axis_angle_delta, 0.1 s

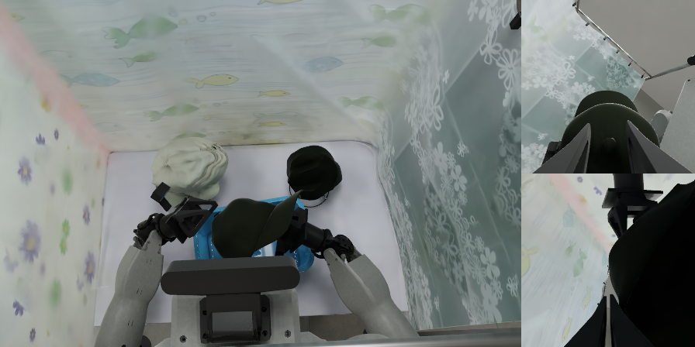R 350 -71 388, 36 84 40, -88 16 45, 4. L 354 70 455, 10 -77 63, -77 34 54, 36. Camera 70 -33 1408, 36 -2 -93, -4 -100 0

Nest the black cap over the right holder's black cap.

right position: 0.0 0.0 0.0; rotation: -0.65 0.23 0.72 0.1; gripper: 0.0
left position: 0.0 -0.8 0.5; rotation: -0.24 -0.95 0.17 0.7; gripper: 3.6
